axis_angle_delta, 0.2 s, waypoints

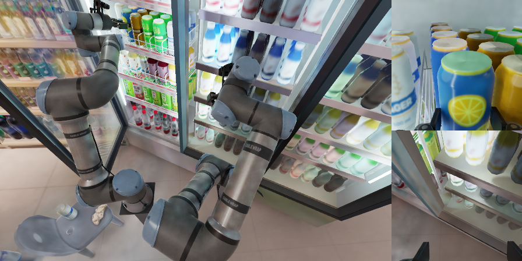R 263 -170 1104, 48 3 -88, 1 -100 -3, 88. L 815 322 1213, 73 -60 -33, -63 -77 0, 61. Camera -332 0 1666, 62 -6 -78, -5 -100 3

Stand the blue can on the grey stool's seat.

left position: 0.2 -0.1 0.0; rotation: -0.12 0.06 0.99 0.4; gripper: 2.1
